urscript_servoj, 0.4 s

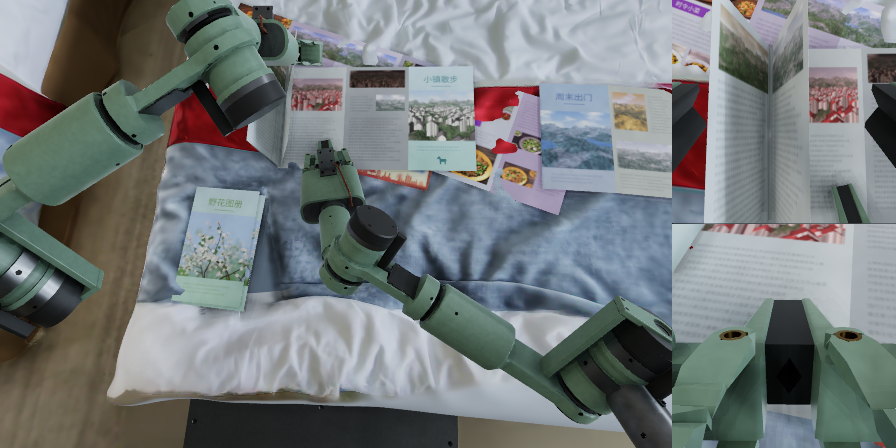R joints 149 -96 -137 -61 -1 64 58, 653 13 19, 80 17 -57, 20 -98 0, 0. L joints 11 99 -40 -44 -30 83 -58, 737 83 169, 53 1 -85, 2 -100 0, 75. Camera 302 -70 734, 27 7 -96, 7 -100 -6
servoj([2.6048, -1.6777, -2.3871, -1.0718, -0.0112, 1.1124, 1.0036]) # right
rq_move(255) # right
servoj([0.1843, 1.7279, -0.6995, -0.7596, -0.5180, 1.4445, -1.0159]) # left
rq_move(2) # left

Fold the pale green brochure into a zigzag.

servoj([2.6201, -1.6720, -2.3735, -1.0959, 0.0162, 1.1527, 0.9835]) # right
servoj([0.1850, 1.7301, -0.6971, -0.7572, -0.5164, 1.4451, -1.0204]) # left
rq_move(0) # left
